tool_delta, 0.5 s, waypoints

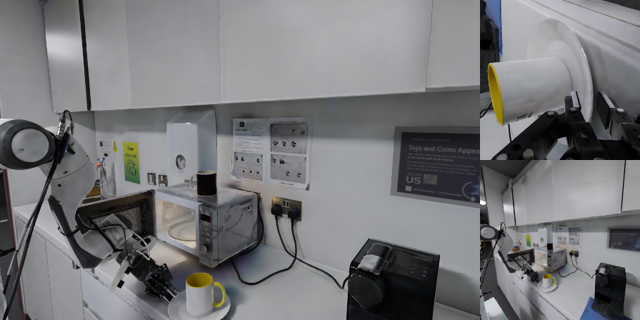R -213 553 810, 77 54 -33, -50 84 20, 25. Camera 579, 0 14 99, 100 0 0

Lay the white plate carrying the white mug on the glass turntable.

R493500515496499500499
